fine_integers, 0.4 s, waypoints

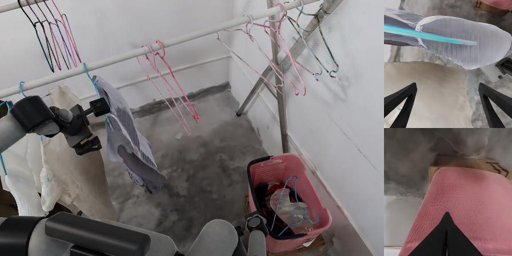R 343 -286 509, 11 -20 -97, 83 56 -2, 0. L 283 248 1165, 33 -1 -94, -65 -73 -22, 89. Camera -64 -236 1779, 56 25 -79, 28 -95 -11
34310,-28556,50892,13800,26051,-1884,0,28300,24842,116515,-27813,10978,-4761,8886

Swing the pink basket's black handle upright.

35093,-30038,52810,13928,25906,-1879,0,28308,24841,116534,-27809,10978,-4768,8886
